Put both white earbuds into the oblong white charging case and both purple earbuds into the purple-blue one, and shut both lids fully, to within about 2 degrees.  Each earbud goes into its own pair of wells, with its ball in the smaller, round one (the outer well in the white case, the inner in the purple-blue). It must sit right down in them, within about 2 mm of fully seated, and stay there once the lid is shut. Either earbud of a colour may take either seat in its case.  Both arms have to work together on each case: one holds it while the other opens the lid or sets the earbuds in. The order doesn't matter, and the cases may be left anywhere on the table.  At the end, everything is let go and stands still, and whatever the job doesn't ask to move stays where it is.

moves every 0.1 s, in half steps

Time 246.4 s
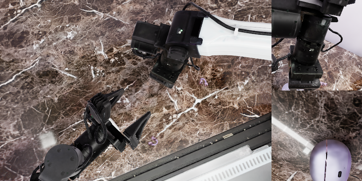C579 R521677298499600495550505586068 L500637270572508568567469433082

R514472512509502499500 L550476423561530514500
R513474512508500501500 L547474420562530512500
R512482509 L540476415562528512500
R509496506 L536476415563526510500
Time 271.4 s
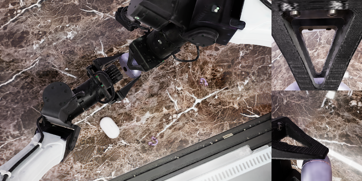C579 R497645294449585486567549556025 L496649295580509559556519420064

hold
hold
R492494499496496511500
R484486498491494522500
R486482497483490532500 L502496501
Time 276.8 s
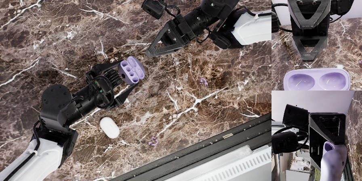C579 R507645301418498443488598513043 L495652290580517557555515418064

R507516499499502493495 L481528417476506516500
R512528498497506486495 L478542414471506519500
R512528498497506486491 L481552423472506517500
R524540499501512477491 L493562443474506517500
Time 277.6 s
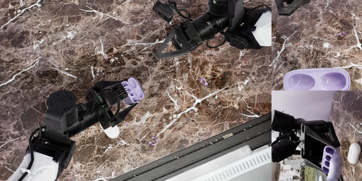C579 R512649301413514452505598520024 L495663281579538548550506413064

R543590500509524456500 L536558534490502513500
R545592501510524454500 L536558529488502514500
R545584496508522458500 L537554526488504513500
R547576495511522457500 L539564526486504514500
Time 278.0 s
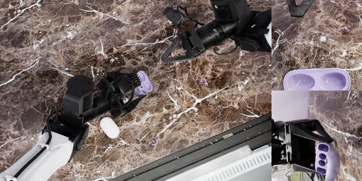C579 R517656301413530461522595523024 L500670286578543545548504413064

R547574495512522460500 L535564520486504514500
R548574493509522461500 L535560520488504513500
R544572492510522463500 L528554516491504512500
R537564493510520465500 L522548509494504509500
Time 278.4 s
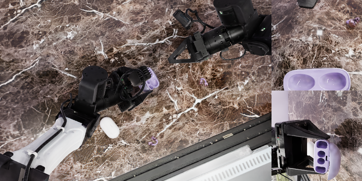C579 R522663302415546474540588525024 L506678291577549541546501411064

R532558496510518470500 L517542507495504507500
R527550496509516473500 L516536504496504505500
R524544494506512481500 L513524501
R521540491503508482500 L512518496
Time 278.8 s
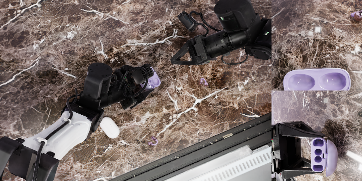C579 R525666303418554482549583526024 L507683293577551539546499411064

R520536488501506486500 L510518496
R519534486501506486500 L510522496504502501500
R517530485501504487500 L510518497
R513526484499502491500 L509514495
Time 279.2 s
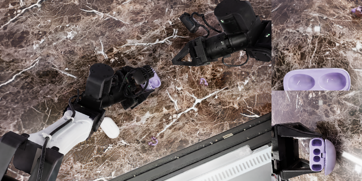C579 R526668303420558485553581527024 L508685293577551539545499411064

R509522482498500495500 L507512494
R509522482 L505512493501502503500
R509520482 L504516491
R508518486 L503514488
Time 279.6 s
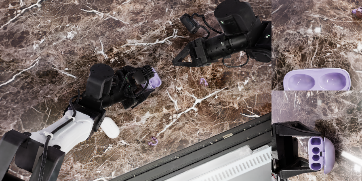C579 R526668302420558484553580526024 L508685293577551539545500411064

R508516486 L503512488
R508518486 L503512488
R508518486 L503512488
R504516489 L502512490
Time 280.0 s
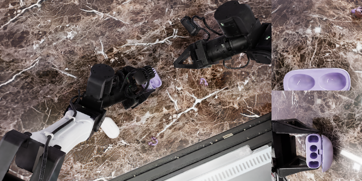C579 R527670301421559484554580526024 L508686293577551539545501411064

R500508494 L501512492
L499510493
L496508494
L496506494
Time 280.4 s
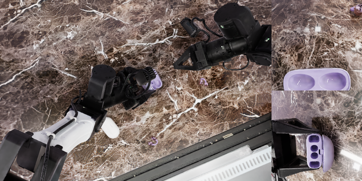C579 R527670301421559484554580526024 L509686292577551539544501410064

L498506495
L499502497
hold
hold
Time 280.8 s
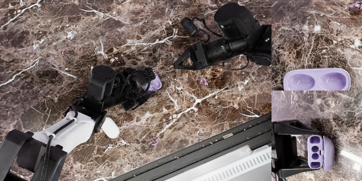C579 R527670301421559484554580526024 L508687292576552538544501410064

R493494501497494507500 L500498500500500500518
R483484504494490515500 L501498503503500499518
R471480512487480521500 L500498500501500498514
R464480520481472525500 L496498499
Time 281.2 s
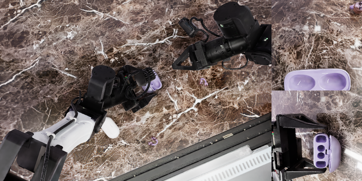C579 R525669300419555479550583525024 L508687292577552538544501410082

R456478540483472527500 L485486490498500499500
R451472552486472531500 L473474483
R460470542489476528500 L461452474494500504500
R467472530492478525500 L453428466491500507500
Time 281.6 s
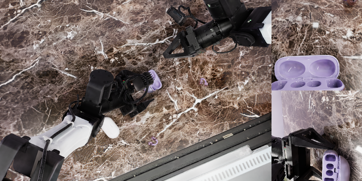C579 R519668308416545469540589522024 L506687288575555537544499410082

R483480515496484516500 L475406475486494514495
R489486511498490510500 L500400483481490520495
R494490509500494506500 L509434488482490519491
R496492509500496506500 L529442492478490522491
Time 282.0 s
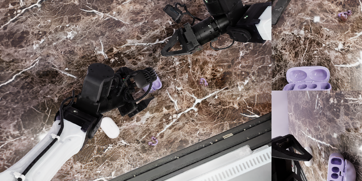C579 R518667309416542466536590523024 L506673286571561536546499411073

R496492509500496506500 L535448488475486525491
R496494509500496504500 L540442492473484526491
R496494509499496504500 L552428495476482527491
R496494509 L550434494473480530491
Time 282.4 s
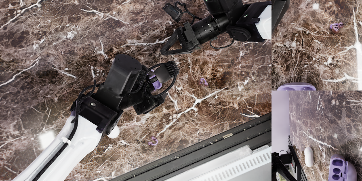C579 R517666310415541466534591524024 L516664286563570533548498412060

R498498506 L534458490474480528491
L539498490473478536491
R504504495 L539536488473474545491
R501504496 L527540491478478539492
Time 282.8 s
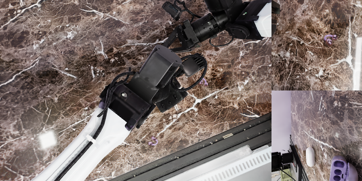C579 R517666310415540464533591524024 L527660286551581530553498415048

R501502498 L531546493485480537495
L524546494490480537500
L532540506495480535500
L540538503494484530500
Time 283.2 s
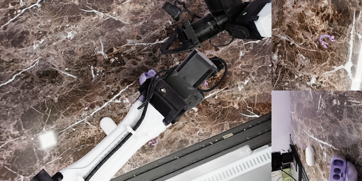C579 R517666310416540464534591523024 L535668285536589529556504417045

L530534495493486527500
L520524499496486522500
L514514503497486518500
L506510500496488516500
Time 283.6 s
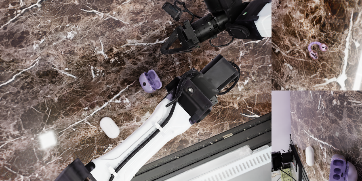C579 R517666310416540464534591523024 L542673285527592528557507418045

L506506500497488514500
L503506499497490512500
L503506499498490510500
L503506499496492509500
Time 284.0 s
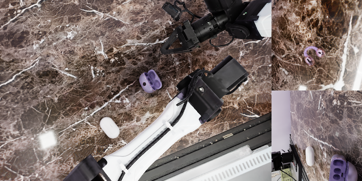C579 R517666310416540464534591523024 L544674284523593527558509419045

L503500503498492506500
L504494506500494500500
L498492506500494500500
L497490503
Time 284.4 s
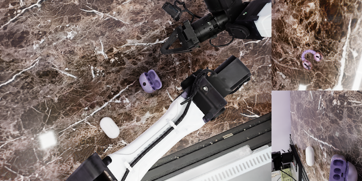C579 R517666310416540464534591523024 L545675285523594527559509419045

L497490503
L497490503
L497490503
L497490503
L497490503
L497492503
L497494503
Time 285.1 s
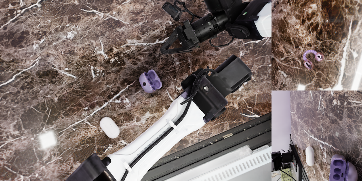C579 R517666310416540464534591523024 L545674285523593528560509421045

hold
hold
hold
hold
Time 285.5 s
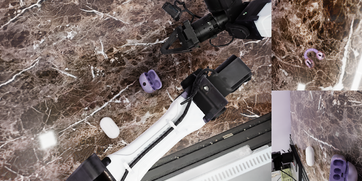C579 R517666310416540464534591523024 L545674285522594528561509421045

hold
L504500506503494497500
L508500512507486494500
L510502517510472491500
L516506519516460487500
L515512517516450487500
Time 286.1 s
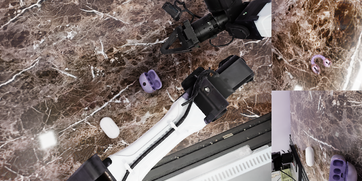C579 R517666310416540464534591523024 L546674287521592534570511429045

L514518512514446486500
L512514513515442484500
L507522516516440487500
L501536513513442490500
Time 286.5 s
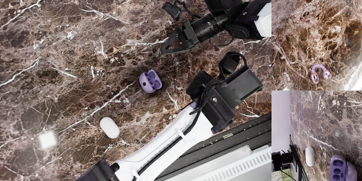C579 R517666310416540464534591523024 L549674288517587545586510450045

L498548510509446493500
L502552512507462494500
L509542516505476493500
L515528521505488493500
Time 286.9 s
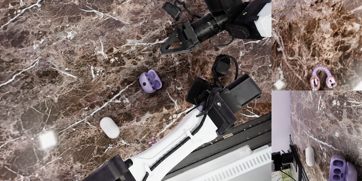C579 R517666310416540464534591523024 L549682288509587548593510465045

L516518524505494493500
L513516522504498495500
L507518520
L503518520
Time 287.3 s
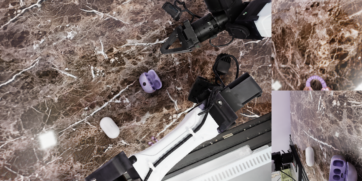C579 R517666310416540464534591523024 L550685290510587549594509466045

L503518520
L503516519
L503514519
L502510516
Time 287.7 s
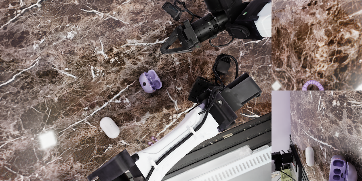C579 R517666310416540464534591523024 L551687290510587549594509466045

L500506515
L499504514
L499504514
L497504514
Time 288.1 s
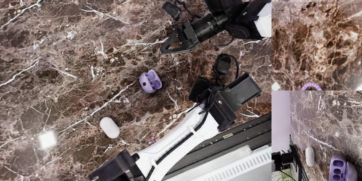C579 R517666310416540464534591523024 L552687291510586549594508466045

L497506512
L494506510500500500495
L494508504499500502495
L496508500499500504491
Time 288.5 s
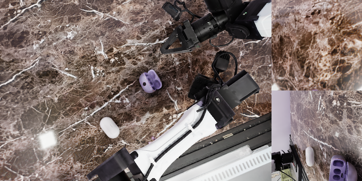C579 R517666310416540465534591523024 L551687293511586550594507467039

L500506496499502502491
L500504496499502502491
L501498496499502502491
L501496496500500500491
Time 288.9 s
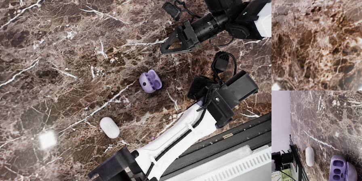C579 R517666310416540465534591523024 L551688292510586550594508467028

L501496496500500500491
L501496496500500500491
L501496498500500500495
L499498497500500500495
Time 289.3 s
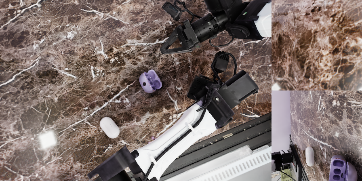C579 R517666310416540465534591523024 L551688292510586550594508467027

L498498499500500500495
L498498499500500500506
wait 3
R496496490496494500500 L496492499
R492494477492490499500 L494486498499500504500
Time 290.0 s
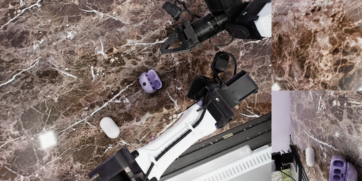C579 R517666310416540465534591523024 L551688292510586550594508467027

R483484463488482497500 L493468495500502500500
R479482444484474496500 L492448493499504497500
R477484439484472496500 L483430489504510489500
R480488442488474497500 L474414483508514480500
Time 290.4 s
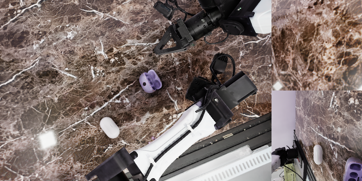C579 R512661307418539458531592524024 L548688290509587548593510465027

R490498460492482499500 L460402477509520471500
R495504474496488500500 L461392484512520464500
R501506481497492501500 L474402496514520465500
R500506483496492500500 L473412491514520465500
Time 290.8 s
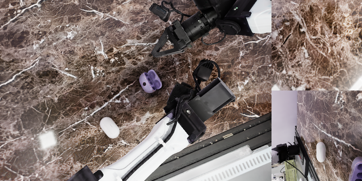C579 R511661306419538456530592524024 L537678285519586548591503458027

R500504483497492501500 L473424483511524468500
R500506483497492501500 L464434473508526469500
R500504483497492501500 L460426471508528469500
R500504483496492500500 L462418472511528468500
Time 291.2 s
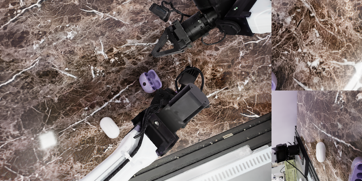C579 R511661306419538455530592524024 L527674279531583546587496450027

R500504483496492500500 L461420469511528468500
R500504483496494500500 L460426465508530469500
R501502486 L456432459506530470500
R502502490 L453438455505532472500
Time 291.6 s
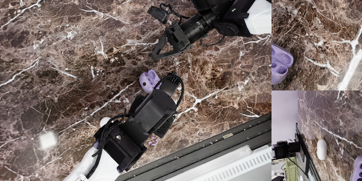C579 R511661304420537453529593524024 L516666273543579543581488442027

R504502495 L477450467505526476500
R504504500 L473450470507528477500
R504504500 L469452470508530475500
R504504500 L461458469507528477500
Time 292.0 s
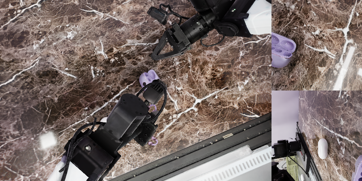C579 R511661304420537452528593524024 L508662268552576539574482435027

R504504500 L465454497521528474500
R504504500 L481452525533532470500
R503504499 L494474553543536472500
R503504499 L503486572550538473500
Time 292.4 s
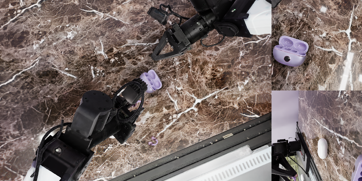C579 R511661303420537452529593524024 L500659272562566542567483428027

L518490578552542471500
L525498579554546472500
L524496574554548472500
L522488569555546470500
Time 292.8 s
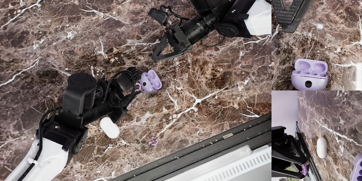C579 R511661303421537452529593523024 L499665284573553543555491417027

L523476550547540474500
L523466544544536477500
L525456540541532478500
L520458542538528481500
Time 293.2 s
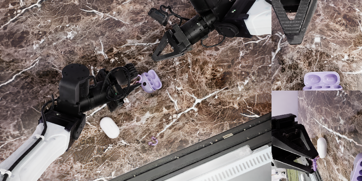C579 R511661303421537452529593523024 L500667291581542540544500410027

L514470536531524482500
L511476526525520486500
L512476520520518487500
L512476520520518488500
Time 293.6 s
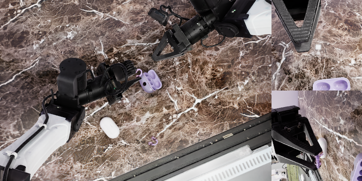C579 R511661303420537452529593523024 L500668294585536539540504409027

L509480521517516490500
L508482518516514491500
L506486513511510494500
L505488509507508494500
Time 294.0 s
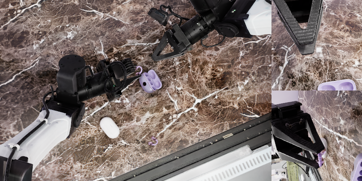C579 R511661303420537452529593523024 L500668296586534538538507408027

L505486509505508493500
L505486509505508493500
L506486507505508493500
L506486507505508493500
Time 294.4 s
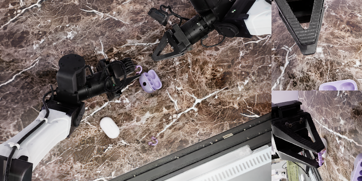C579 R511661303420537452529593523024 L500668296586534538538507408027

L507486505505508493500
L505488504504506495500
L504490501504504495500
L502494501
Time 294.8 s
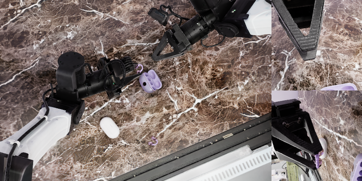C579 R511661303420537452529593523024 L501667297588531536536508407027

hold
hold
hold
hold
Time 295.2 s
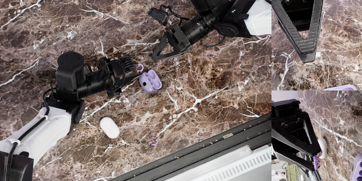C579 R511661303420537452529593523024 L501666297588530536535509407027

R492498499503498503500
R486498499503498508500
R475504492503498508500
R467512487504496506500
R473518487
